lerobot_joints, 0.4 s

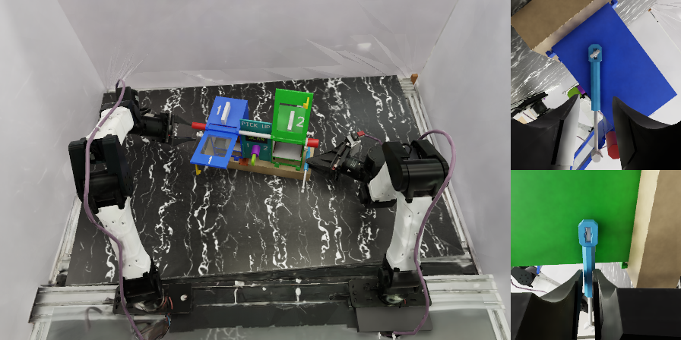R joints 2 121 34 80 -55 83, 364 -133 91, 54 84 -8, -2 -8 -100, 11. L joints 8 122 94 -45 51 -62, 450 218 136, 29 -75 -60, 78 -18 60, 33. Camera -184 18 967, 51 1 -86, -2 -100 -3
{"right_j1.pos": 1.9, "right_j2.pos": 121.3, "right_j3.pos": 33.6, "right_j4.pos": 80.5, "right_j5.pos": -54.7, "right_j6.pos": 83.0, "right_grip.pos": 13, "left_j1.pos": 8.1, "left_j2.pos": 122.3, "left_j3.pos": 93.8, "left_j4.pos": -45.1, "left_j5.pos": 51.3, "left_j6.pos": -62.4, "left_grip.pos": 37}

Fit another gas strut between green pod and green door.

{"right_j1.pos": 3.4, "right_j2.pos": 122.6, "right_j3.pos": 34.5, "right_j4.pos": 81.6, "right_j5.pos": -53.4, "right_j6.pos": 84.2, "right_grip.pos": 0, "left_j1.pos": 8.1, "left_j2.pos": 122.3, "left_j3.pos": 93.8, "left_j4.pos": -45.1, "left_j5.pos": 51.3, "left_j6.pos": -62.4, "left_grip.pos": 37}
